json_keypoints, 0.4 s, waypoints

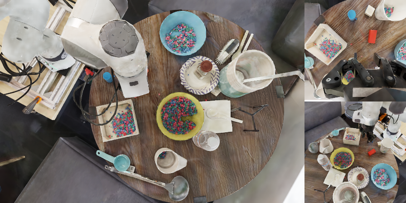R 434 18 168, 2 2 -100, 7 100 2, 47. Camera 557 -102 919, -5 10 -99, 88 47 0
{"arm": {"points": [432.2, 15.9, 288.1, 431.9, -15.5, 167.6, 436.2, 51.2, 168.7]}}

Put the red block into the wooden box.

{"arm": {"points": [407.9, 76.8, 201.2, 403.4, 43.6, 81.4, 411.2, 109.0, 81.1]}}
